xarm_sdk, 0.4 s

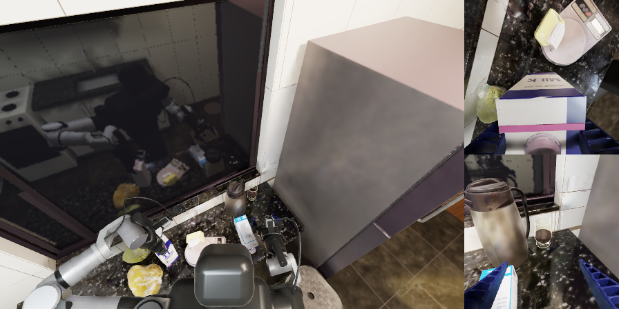R 443 -215 182, 96 16 -25, 17 -99 1, 103. L 274 294 250, 17 -15 -97, -64 -76 1, 75. Camera -59 -53 1253, 67 0 -74, -1 -100 -2
right.set_servo_cartesian([442.7, -215.3, 181.8, 178.4, -75.7, 11.2])
right.set_gripper_position(850)
left.set_servo_cartesian([273.6, 294.5, 250.2, 179.3, -13.1, -40.0])
left.set_gripper_position(615)

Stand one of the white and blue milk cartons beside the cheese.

left.set_servo_cartesian([250.1, 227.1, 250.8, 179.8, -14.2, -64.1])
left.set_gripper_position(464)
